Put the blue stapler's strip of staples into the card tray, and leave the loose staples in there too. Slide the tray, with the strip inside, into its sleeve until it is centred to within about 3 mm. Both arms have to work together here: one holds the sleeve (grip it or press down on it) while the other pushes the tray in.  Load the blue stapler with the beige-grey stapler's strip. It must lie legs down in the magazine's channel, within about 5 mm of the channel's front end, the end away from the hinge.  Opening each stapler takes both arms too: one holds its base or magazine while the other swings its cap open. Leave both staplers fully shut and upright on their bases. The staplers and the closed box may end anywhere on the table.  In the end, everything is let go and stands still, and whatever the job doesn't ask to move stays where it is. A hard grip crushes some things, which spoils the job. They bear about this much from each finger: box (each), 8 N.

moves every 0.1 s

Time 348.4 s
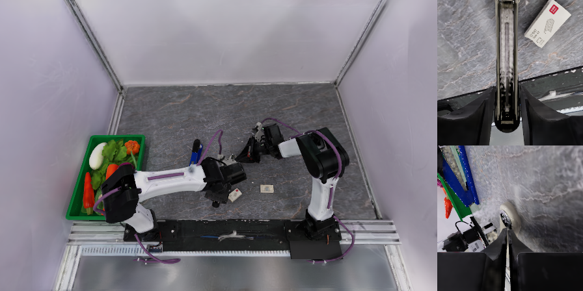C560 R513740365417554517553584492000 L494724318506597523595501470028

R506512497498501495500 L504484510
R506512497498501495500 L504486510497500501500
R506511497498502495500 L505487511
R506512497498502495500 L506487513
R507512497498502495500 L506488514498500500500
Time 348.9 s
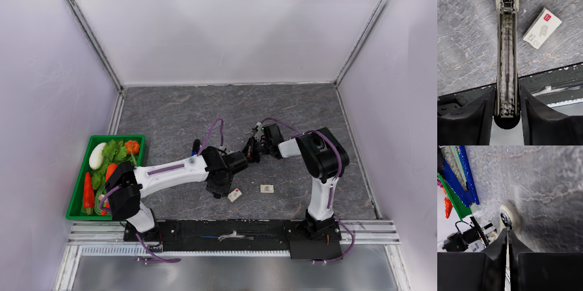C560 R513740365417554517553584492000 L495719321505598520595501470027

R507512497497501495500 L507489515
R507512496497501495500 L507492514
R507512496497501495500 L507494513499500500500
R507511497498501495500 L506496511
R507511497498501495500 L507496512
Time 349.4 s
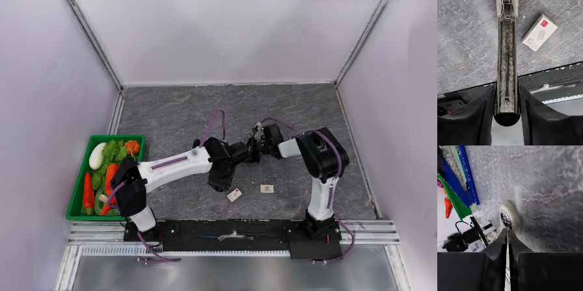C560 R513740365417553517553584492000 L496716325504599516595501470027

R507511497498501495500 L506497511
R507511497498501495500 L506498509
R507511497498501495500 L505499507
R507512497498501495500 L505499506
R507512497498501495500 L505499506
R507512497498501495500 L505499506
R507512497498501495500 L505499506
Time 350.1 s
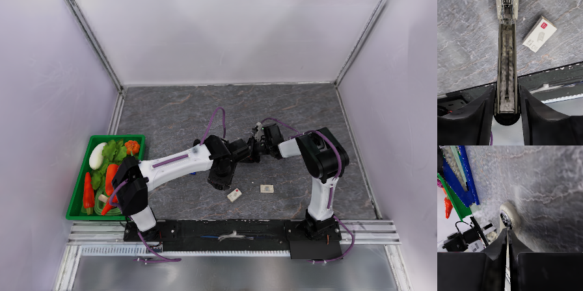C560 R513740365417553517553584492000 L497715326504599515595501469027

R507511497498501495500 L505499506
R507511497498501495500 L505500505
R507511497498501495500 L505500504
R507512497498501495500 L504500504
R507511497498501495500 L504501503
R507511497498501495500 L504501503
R507511497498501495500 L504501503
R507512497498501495500 L504501503
R507511497498501495500 L503501503
R507512497498501495500 L503501502
R507511497498501495500 L503501502
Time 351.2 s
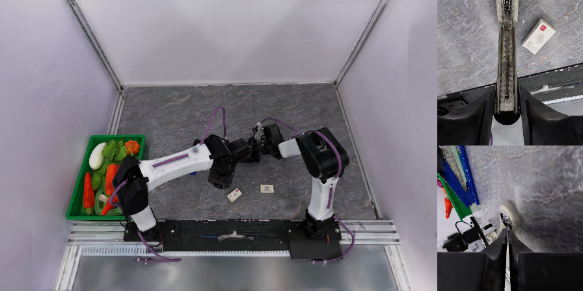C560 R513740365417553517553584492000 L497715327504599516595501469027

R507511497498501495500 L503501502
R507511497498501495500 L503501502
R507511497498501495500 L503501502
R507511497498501495500 L503501502
R507512497498501495500 L503501502
R507511497498501495500 L503501502
R507511497498501495500 L502501501
R507512497498501495500 L502501501
R507511497498501495500 L502501501
R507512497498501495500 L505499508
R507511497498501495500 L507497514
R507512497498501495500 L509495521
R507512497497501495500 L508496521
R507512496497501495500 L505499518497502501500
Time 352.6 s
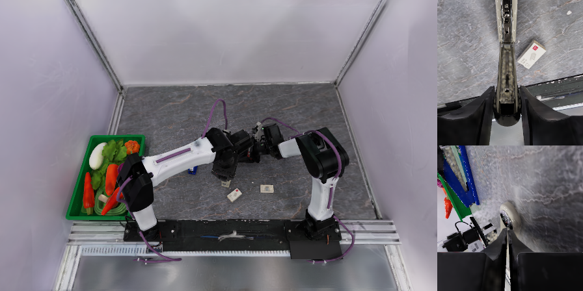C560 R513740365417553517553585493000 L501713336506597522596500473028

R507512496497501495500 L502501513495503503500
R507512496497501495500 L501502510494503503500
R507511496497501495500 L501502507493504503500
R507512496497501495500 L500502505493504503500
R507512496497501495500 L500502504492504502500
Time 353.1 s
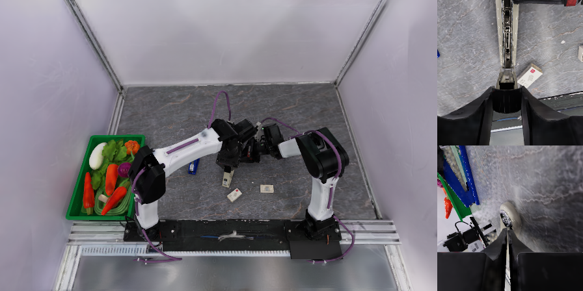C560 R513740365417553517553585493000 L504715346505597524596501474028

R507512496497501495500 L500503504492504502500
R507512496497501495500 L500504503493504502500
R507512496497501495500 L500505503494504501500
R507512497497502495500 L500506503494504501500
R507512497497502495500 L501508504494504500500
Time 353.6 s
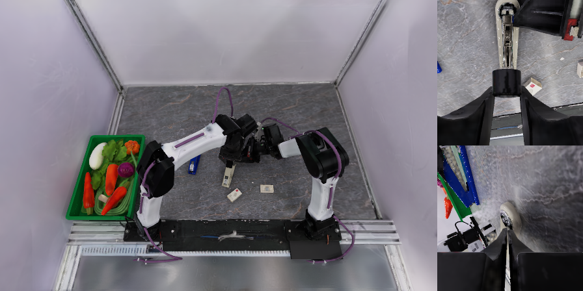C560 R513740365417553517553585493000 L506719353505597524596502474027

R507512496497502495500 L502510504494504500500
R507512496497501495500 L502511503495504500500
R507512496497501495500 L501511502495504500500
R507512496497501494500 L501513501495504500500
R507512497497502494500 L501514500495504500500
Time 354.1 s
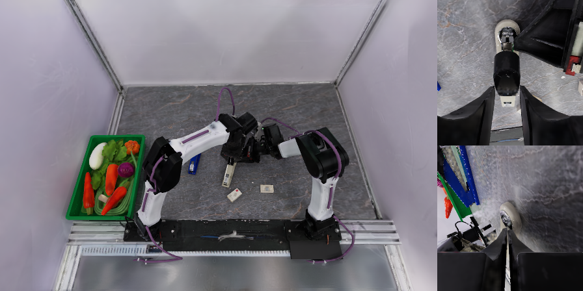C560 R513740365417553517553585493000 L508724359505597524596502473027

R507512497497502494500 L501513499495504500500
R507512497497502494500 L500512497495504500500
R507512497497502494500 L499507494495503500500
R507512497497502494500 L499506494495503500500
R507512497497502494500 L499507494495503500500
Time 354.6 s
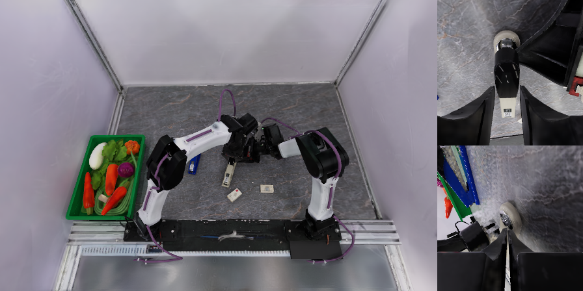C560 R513740365417553517553585493000 L509729361505597524596502473027

R507512497497502494500 L499509495495503500500
R507512497497502494500 L499511495495503500500
R507512497497502495500 L500512495495503499500
R507512497497502494500 L500514496496503499500
R507512497497502494500 L500514496496503499500
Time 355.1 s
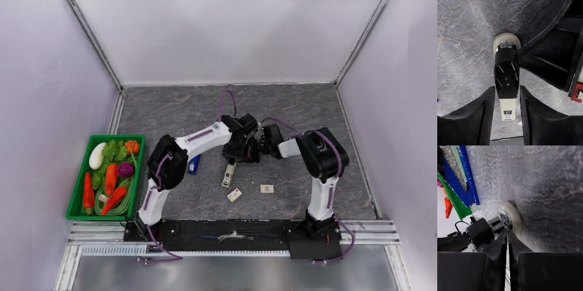C560 R513740365417553517553585493000 L509730362505597524596502472027

R507512496497501495500 L500514496496502499500
R507512496497501495500 L500514495496502499500
R507512496497501495500 L500514495496502499500
R507512496497501495500 L500514495496502499500
R507512496497501495500 L500513495496502499500
R507512496497501495500 L500513495496502499500
R507512496497501495500 L500513495496502499500
R507512496497501495500 L500514495496502499500
R507512496497501495500 L500514495496502499500
R507512496497501495500 L500513495496502499500
R507511496497501495500 L500513495496502499500
R507512496497501495500 L500513495496502499500
R507511496497501495500 L500514495496502499500
R506508497498501496500 L500512496496502500500
R504505498498501497500 L500510496496502500500
R503501499499500499500 L500509497497502500500
R502498500500500500500 L500507497497501500500
R502498499 L500506497
R502499499 L501504498498501500500
R508498498 L501503498
R515498496 L501501499499501500500
R523495494 L501500499
R530493491 L501498500500500500500
R535489489 L499502498
R533487488 L495506494497500502500
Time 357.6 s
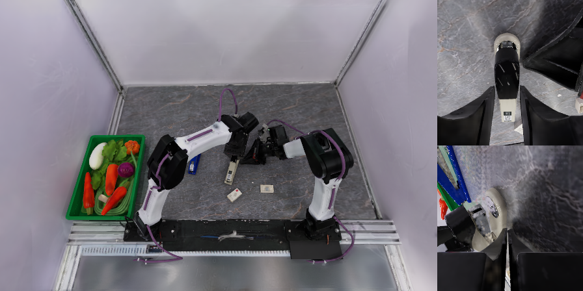C560 R521742363419557517556582489000 L512729365509595529596499472027

R523479493501498503500 L491509489495501504500
R518474496503498503500 L487512485493501506500
R514473498504498504500 L484514482491501507500
R512471500505498505500 L482515480491501508500
R510469502506498506500 L482516479490501508500
